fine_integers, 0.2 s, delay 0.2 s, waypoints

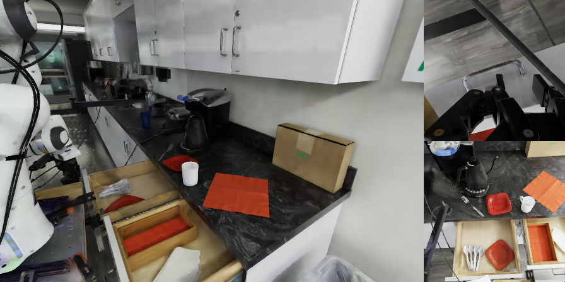R 102 403 -51, 8 -5 -100, 33 94 -2, 39. Camera 194 -592 511, 50 78 -37, 85 -53 2
10162,40264,-5066,5056,30113,-584,3931

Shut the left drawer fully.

10254,41936,-6195,5338,30105,-234,4020
